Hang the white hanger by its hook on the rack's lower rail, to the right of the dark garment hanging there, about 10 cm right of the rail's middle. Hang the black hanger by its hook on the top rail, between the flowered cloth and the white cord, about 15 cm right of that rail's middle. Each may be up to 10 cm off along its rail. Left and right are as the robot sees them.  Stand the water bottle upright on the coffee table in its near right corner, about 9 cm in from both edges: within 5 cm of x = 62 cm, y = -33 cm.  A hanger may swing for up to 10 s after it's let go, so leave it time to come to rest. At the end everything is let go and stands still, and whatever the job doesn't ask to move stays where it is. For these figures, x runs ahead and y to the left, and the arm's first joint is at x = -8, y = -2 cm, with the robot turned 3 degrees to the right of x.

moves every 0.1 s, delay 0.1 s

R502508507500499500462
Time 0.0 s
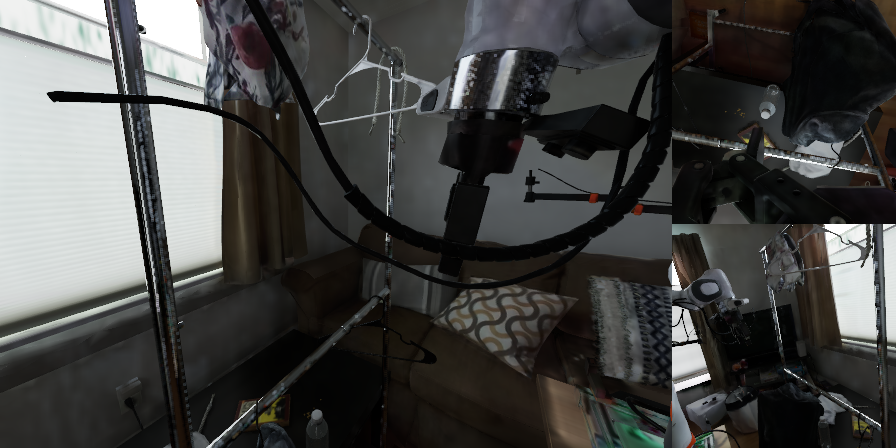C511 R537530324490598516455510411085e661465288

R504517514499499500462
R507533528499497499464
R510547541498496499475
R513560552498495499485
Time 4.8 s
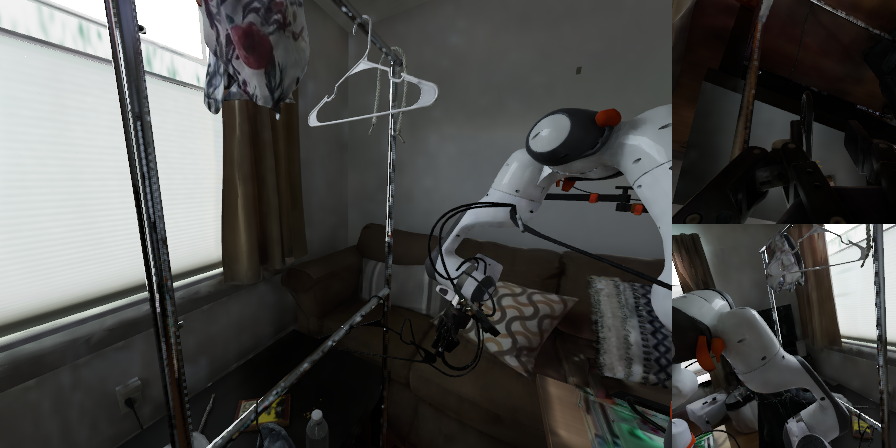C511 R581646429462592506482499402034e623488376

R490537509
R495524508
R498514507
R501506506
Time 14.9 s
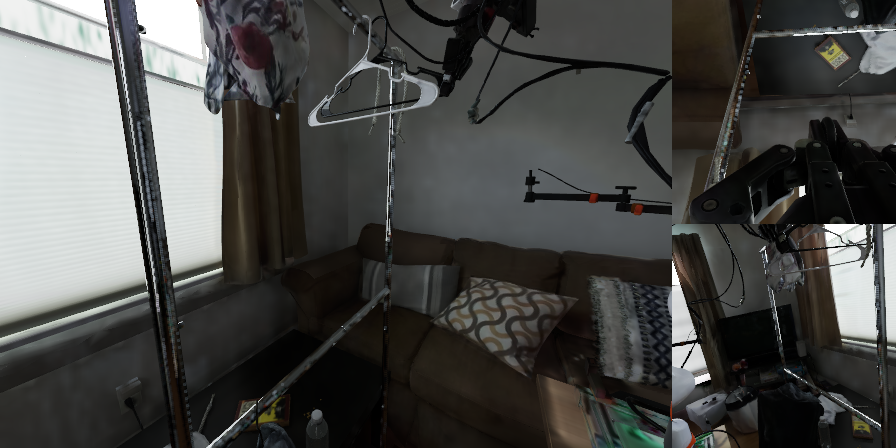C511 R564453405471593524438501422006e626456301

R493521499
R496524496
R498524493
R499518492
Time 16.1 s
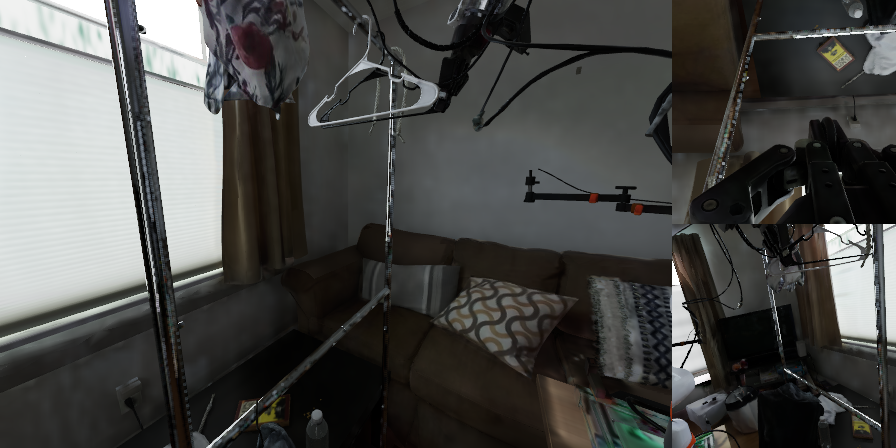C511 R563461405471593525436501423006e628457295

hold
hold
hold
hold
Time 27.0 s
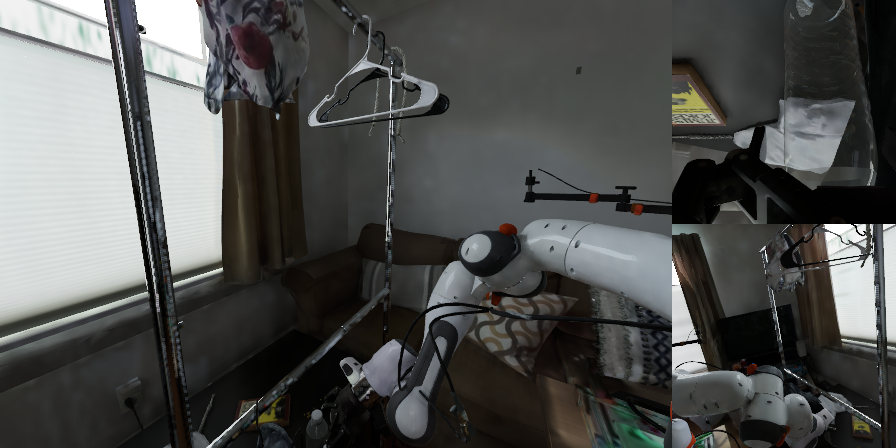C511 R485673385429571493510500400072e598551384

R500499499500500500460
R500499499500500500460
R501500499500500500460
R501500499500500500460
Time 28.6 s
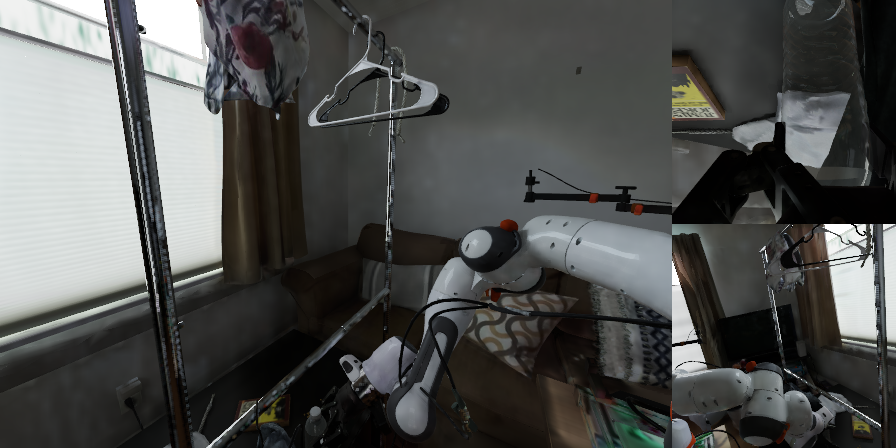C511 R485669385429570493510500401055e598548385

R502499501
R501502500
R500503500
R499502500
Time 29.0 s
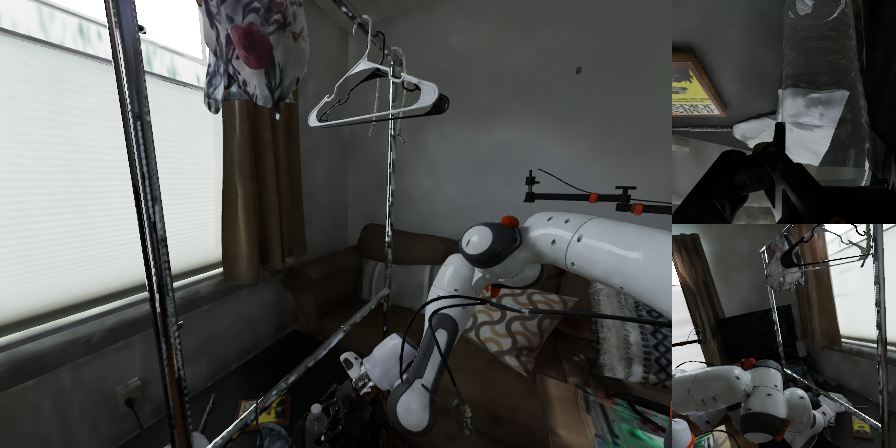C511 R486669385430571493511501401055e598546385

R498501500
R497501500
R497501500
R500501511
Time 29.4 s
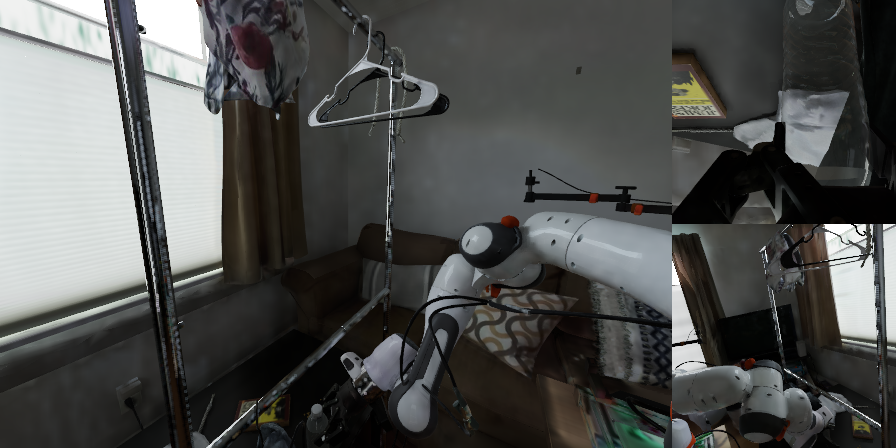C511 R486669385430571493510500401055e598546385

R503501522500502500490
R508501542500504500490
R511501558500505500490
R513501571500507500490
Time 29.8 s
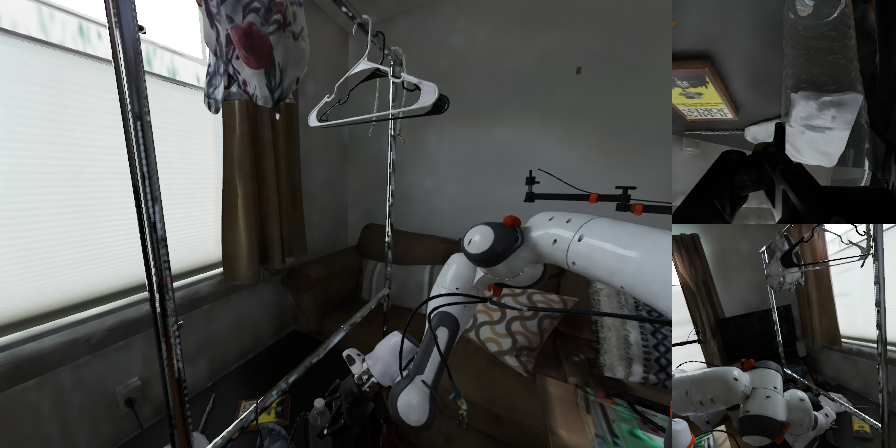C511 R488668393430571496507500400055e602547387

R513502577499509501490
R511504579500510501490
R509506578500511502490
R505507576501513502490
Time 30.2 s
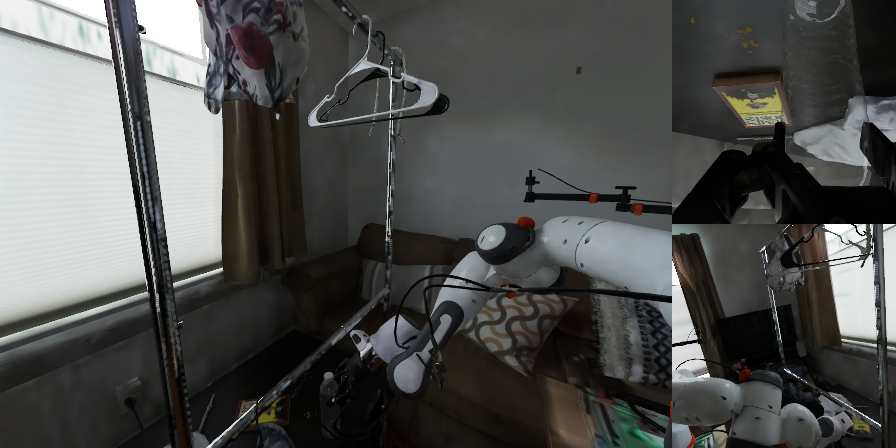C511 R494667417430572503495500400055e612550389

R502508574501515502490
R499509571500518501490
R497510569499521501490
R494509562499523500490
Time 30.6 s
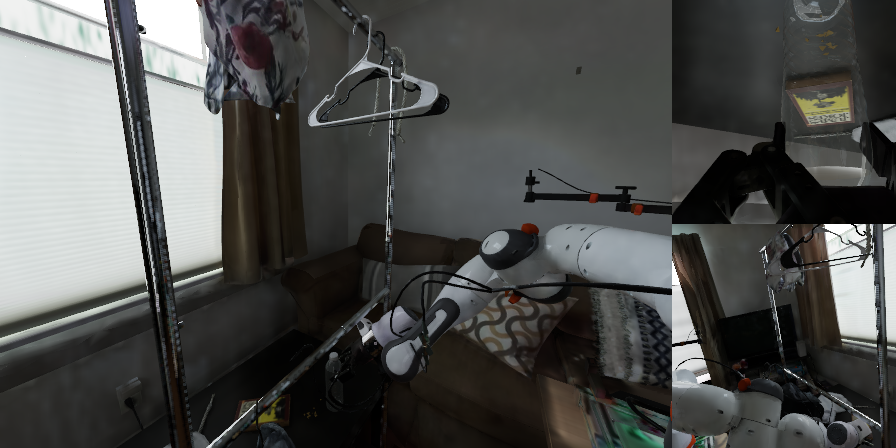C511 R497667438431570516478500402055e612554388

R493509557500525500490
R495509550501525499490
R498507545502525499490
R503503540502524499490
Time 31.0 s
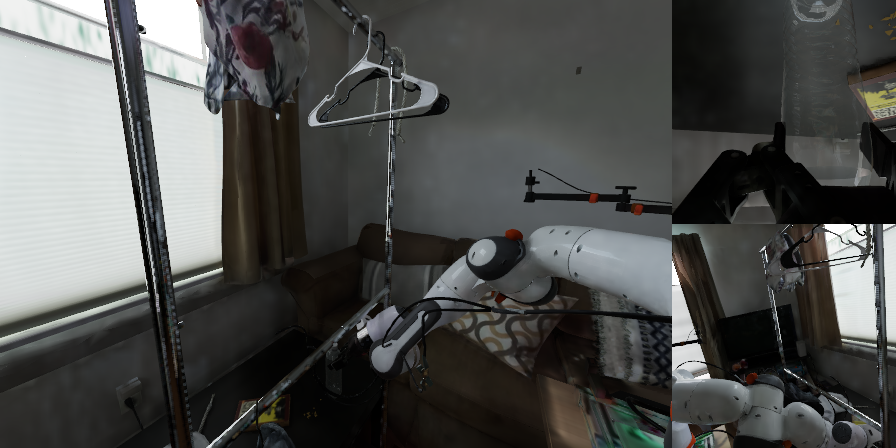C511 R496670452437571531453498412055e601555385

R508500537502523499490
R513500532502521499490
R516501528502520498490
R519502523501520498490
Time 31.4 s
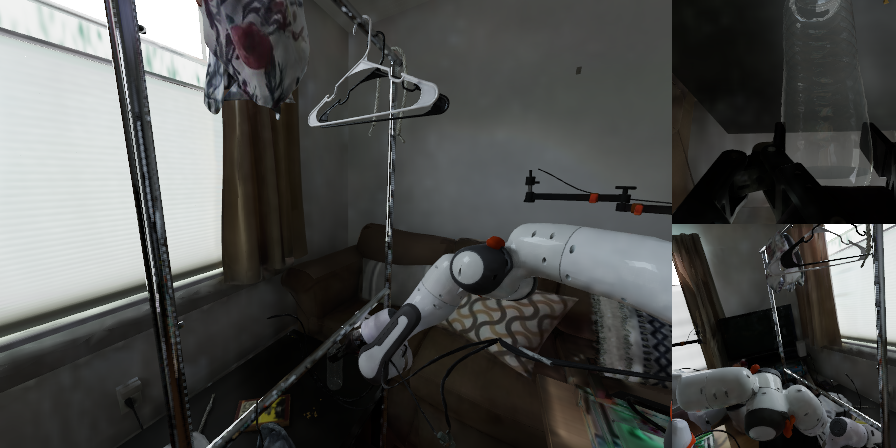C511 R499669461446570546434499425055e588554379

R520503519501520498490
R521503514501519499490
R522504511500519499490
R524505509500519499490
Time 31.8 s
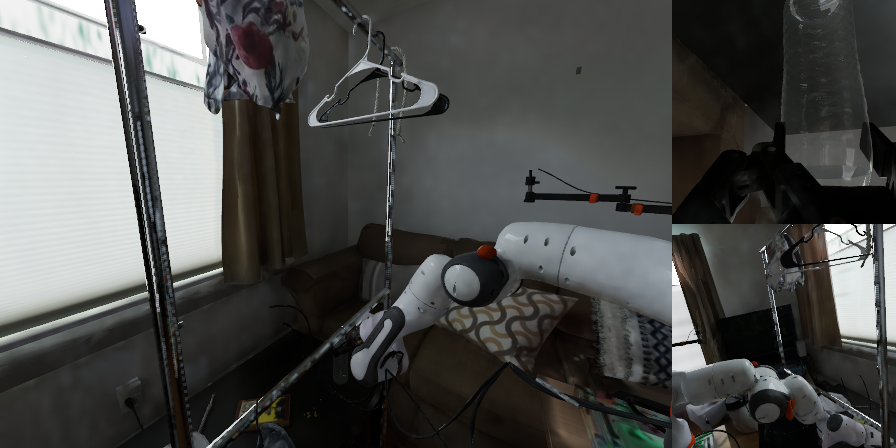C511 R505669466458570557419499441055e579553372

R526505508500519499490
R525505508500518499490
R525506507500518499490
R523508505499517499490
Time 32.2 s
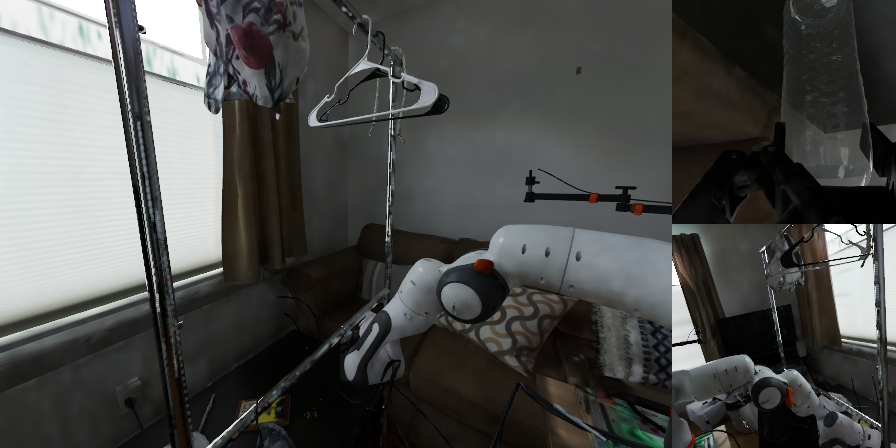C511 R513668470471569566408499461055e572554365

R521512503498515498490
R513519500498510498490
R507524498499505498490
R502525496
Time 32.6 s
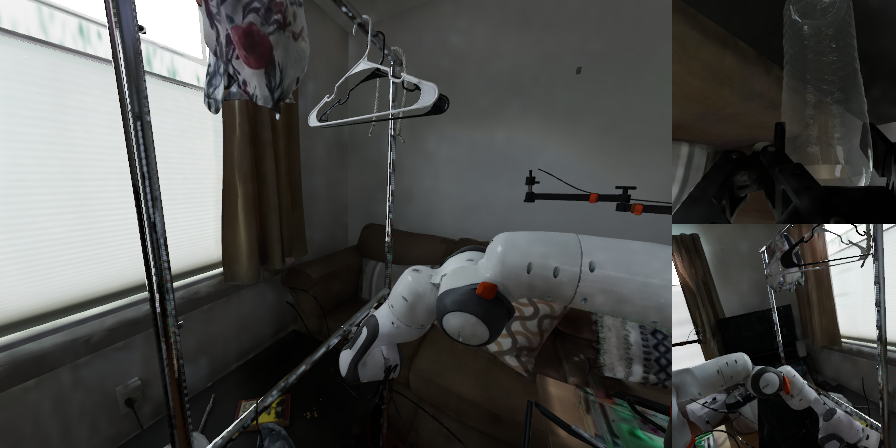C511 R519667472482570570403500476055e566555358

R501525496
R500523497498498499490
R499519498498498499490
R499517498498498499490
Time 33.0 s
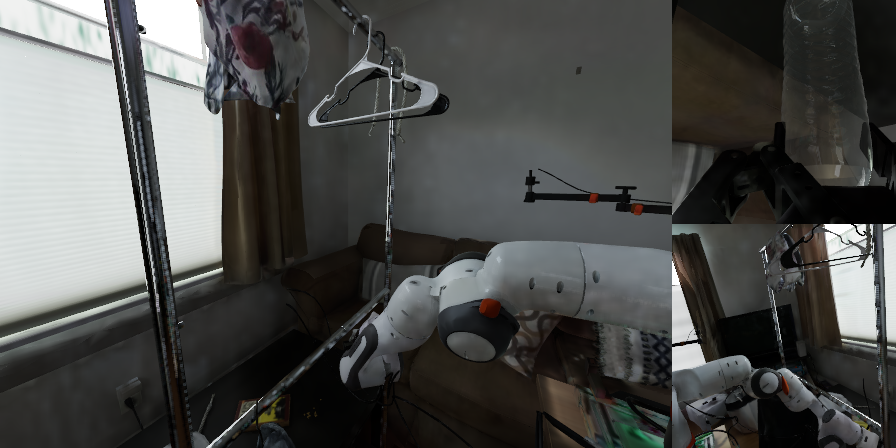C511 R519669471483569570403500477055e565558356

R499517498498498498490
R500515498498498498490
R499511498
R498506498
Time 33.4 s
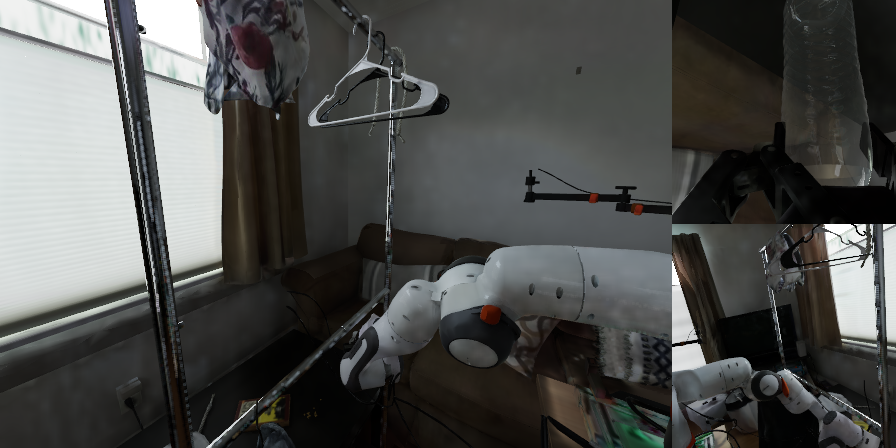C511 R520673471483570569403500476055e566561356

R498502499
hold
hold
R501501498
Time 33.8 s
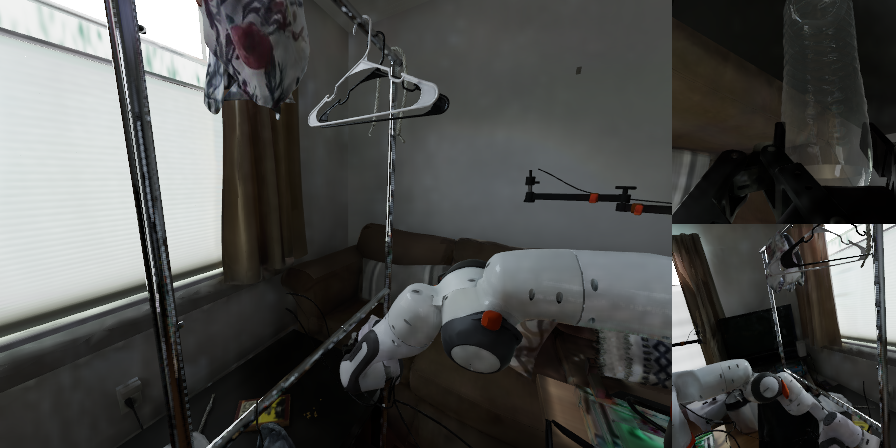C511 R519673471482570569403500475055e566562355

R502501498
R502501498
R502501499
R502501499
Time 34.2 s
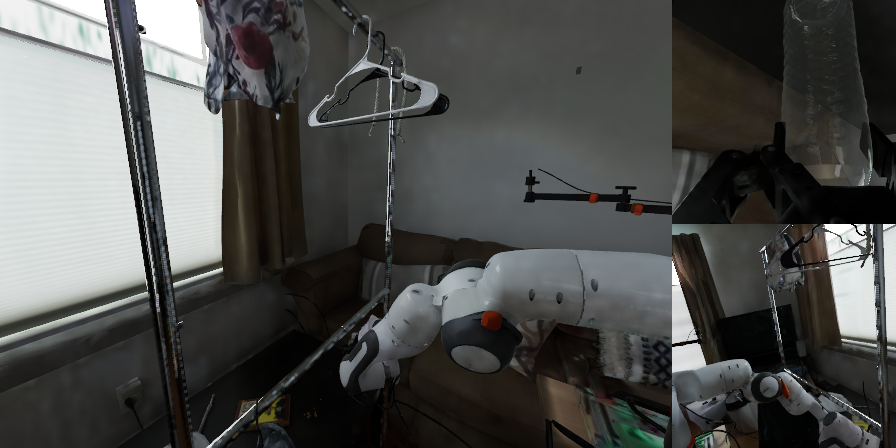C511 R519673471482570569403501475055e566562355

R502501499
R502501499
R502501499
R502500499
R502500499
R502500499
R502500499
R502500499
R502500498499500500517
R502500498499500500517
R502500498499500500517
R501500498500500500511
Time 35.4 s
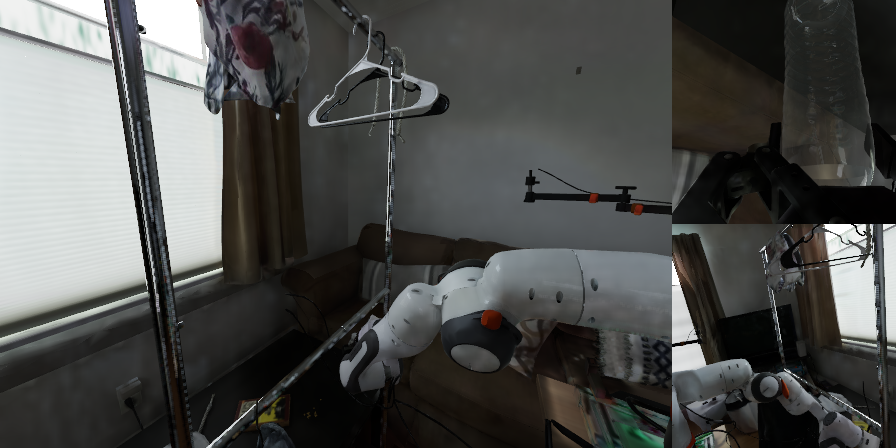C511 R519673471483571569403501475070e566562355

hold
R499500498
R499500499
R499499500
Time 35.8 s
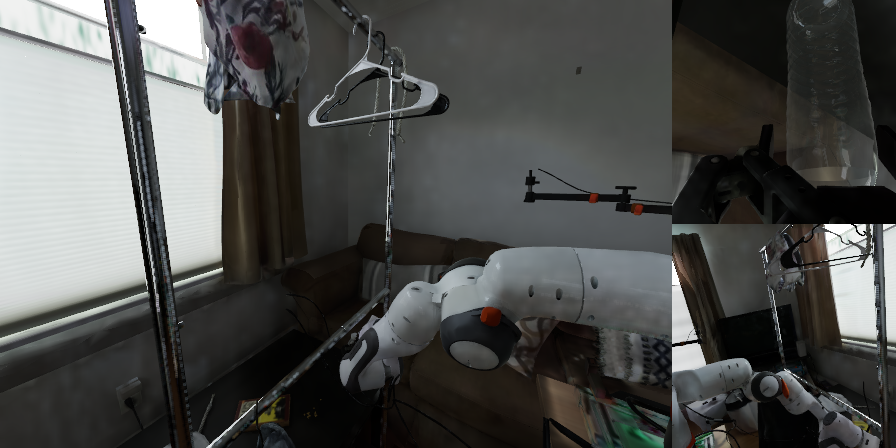C511 R519673470483571568403501475072e566561356

R500498501
hold
hold
hold
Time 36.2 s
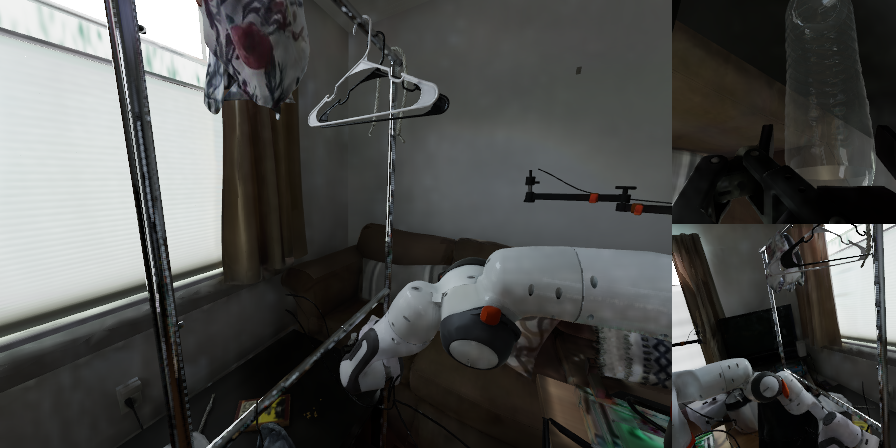C511 R519673471482571569403501474072e566561356

hold
hold
R502498490497501500500
R505496479495501499500
R509492467492500498500
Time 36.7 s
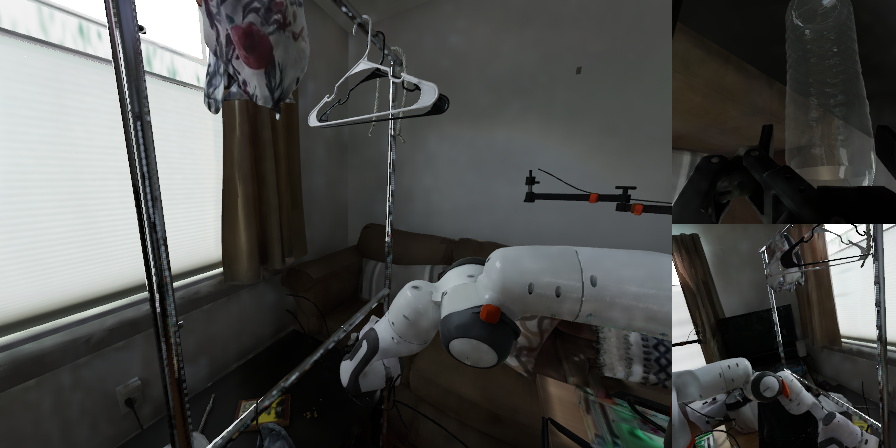C511 R519673469482571568403500475072e566558357

R513488459490499497500
R521483450488496496500
R530478445487493495500
R540471439486490494500
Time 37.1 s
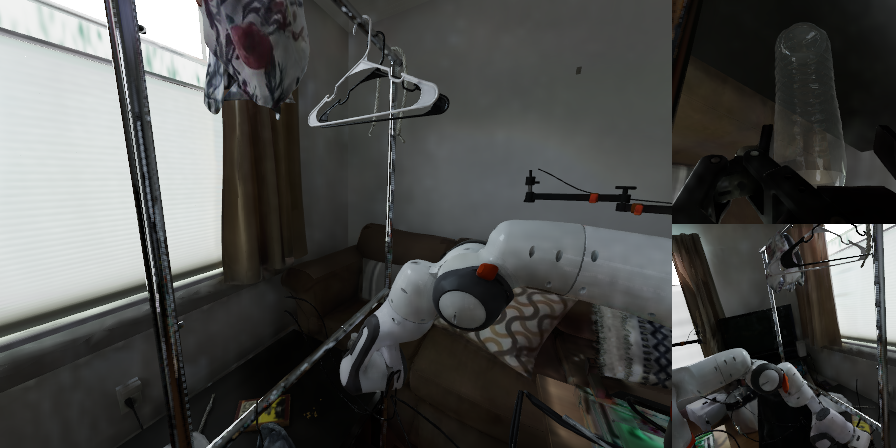C511 R520671456480577561404499471072e567543362

R548466436486488493500
R553450438487488493500
R557438439488488492500
R556427445490490493500e539393489
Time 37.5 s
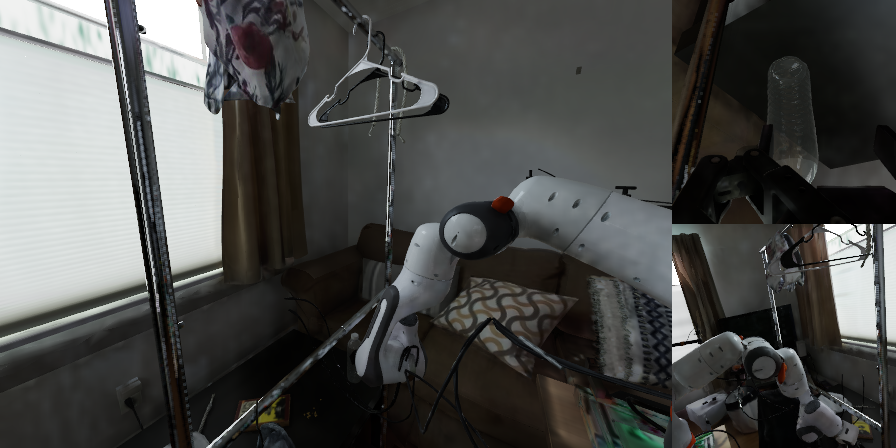C511 R527658440475583550410499457072e576519368

R555419451492491494500e540394475
R552415457493494495500
R551414462493496495500
R549413468493498496500
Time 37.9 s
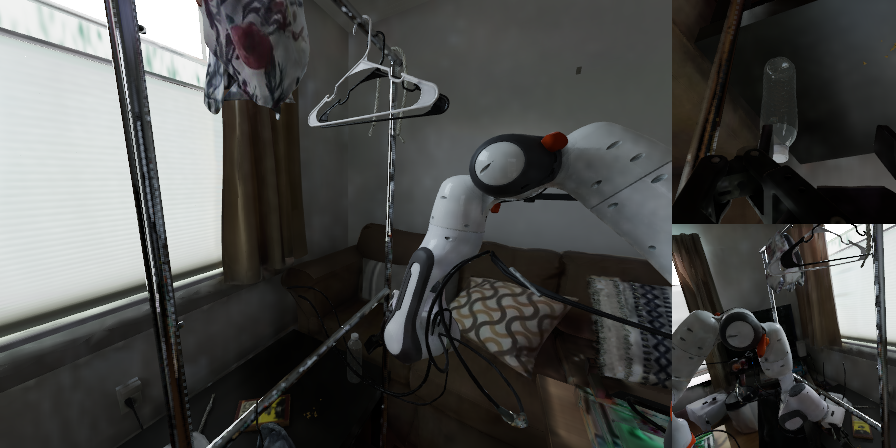C511 R536634427472585544417501445072e588491362

R545412472494499497500
R542410475495499497500
R539410476495499498500
R536408476496499498500
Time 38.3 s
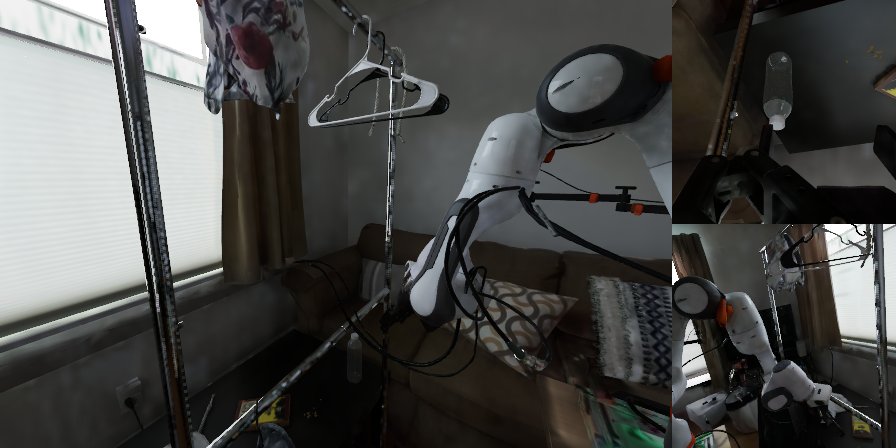C511 R544608419471587539421501439072e603469344

R535407478497499498500
R533406478497499499500
R529405477497499500500
R526404477497500501500
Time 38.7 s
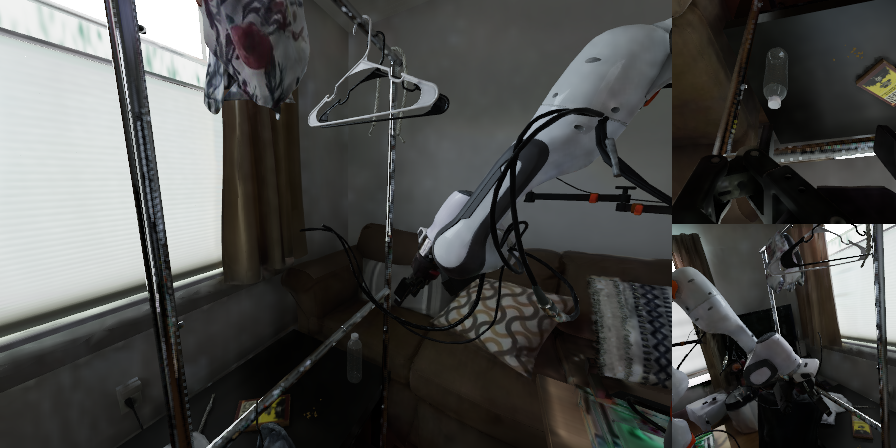C511 R551582411472589536425503434072e620458317

R524403477497501502500
R522403476498502502500
R520402476498502502500
R518402476498502502500
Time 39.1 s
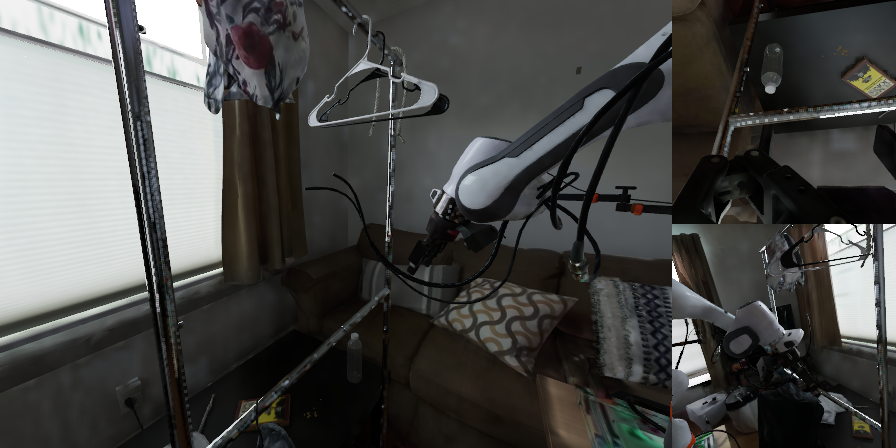C511 R556556402472590535427504431072e636459291

R514400477498503503500
R510398477497505504500
R508398477497506504500
R506397477496506504500
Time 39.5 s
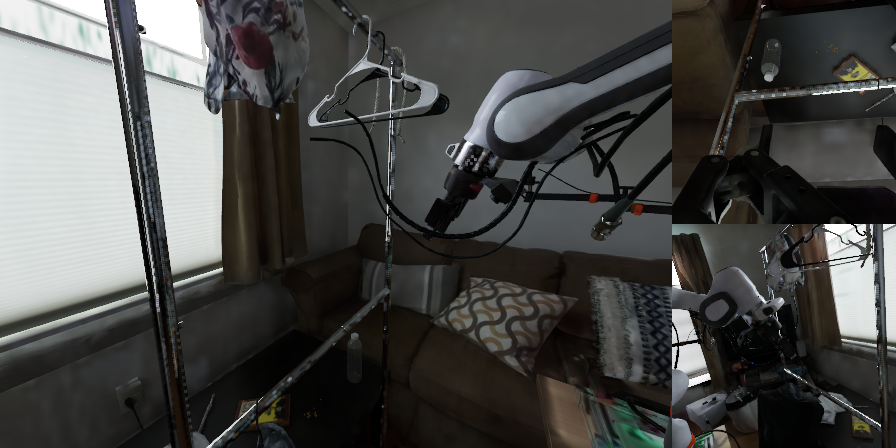C511 R560530392472589535429506430072e646467273

R505397478496506504500
R503396479495505504500
R502396481495505504500
R500395485495504504500
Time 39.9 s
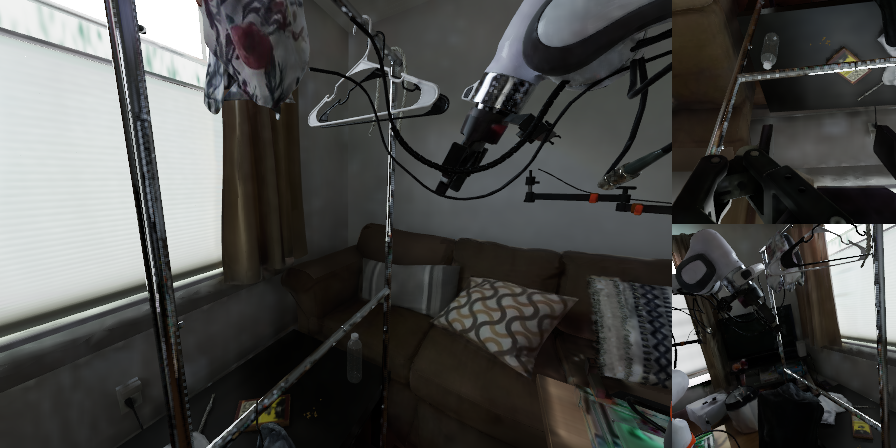C511 R561504382473589536429506430072e650472266

R499395487494504504500
R496395492494503503500
R494395497493502502500
R490403505492501502500
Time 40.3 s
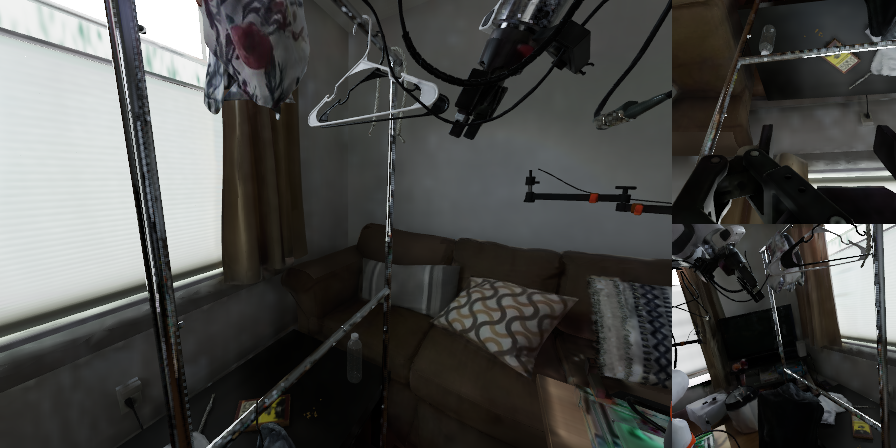C511 R562476374472589536429507429072e649470268

R488412512492501502500
R488431517492502502500
R490446519492502502500
R493463519493503502500
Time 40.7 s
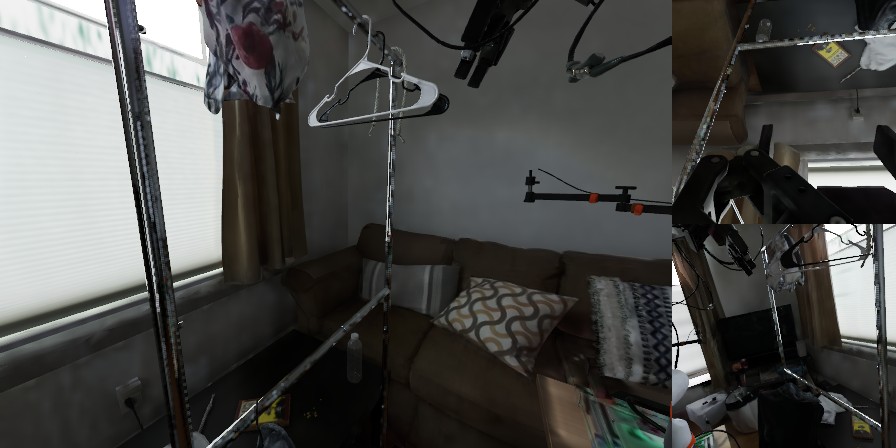C511 R560457372472590534432506427072e644465276

R495474517494503503500
R498482515494504503500
R499485513495504503500
R500487512495504503500
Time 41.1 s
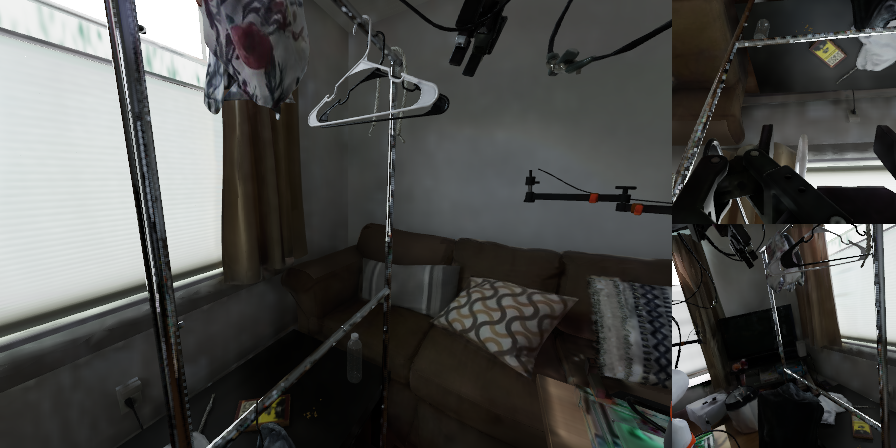C511 R559454374473591532432506427072e641462281

R500487512495504503500
R499488511496503503500
R497489509497502503500
R497490504
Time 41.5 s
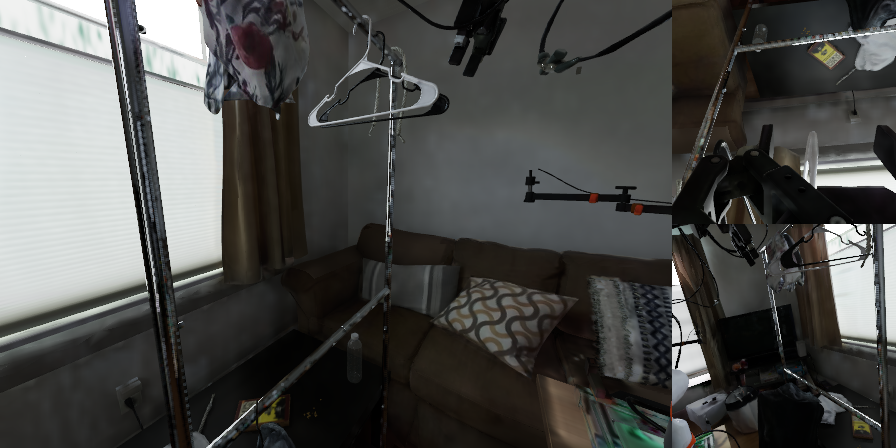C511 R559453377473592529429501429072e641461284

R497492500
R499495497
R500497496
R501500497
